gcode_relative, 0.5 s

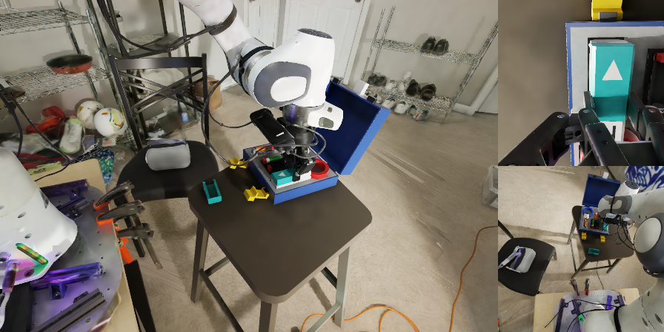R 598 -126 -1, 2 0 -100, 15 99 0, 36. Camera 223 -494 441, 41 65 -64, 86 -52 3

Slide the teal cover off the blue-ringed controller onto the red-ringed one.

G91 G1 X-3.3 Y0.7 Z0.6 A0.4 B0.6 C0.2 S49.5
